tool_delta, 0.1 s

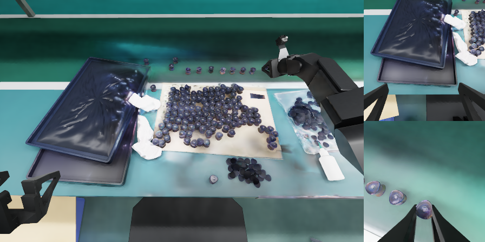R 356 489 536, -23 71 67, 94 -1 34, 20. L -298 322 59, 0 70 71, 100 0 0, 99. Base. Camera 522, -1 87 49, 100 1 0

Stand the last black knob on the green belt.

R496501504500500500494 L500500500500500500499 B500500500
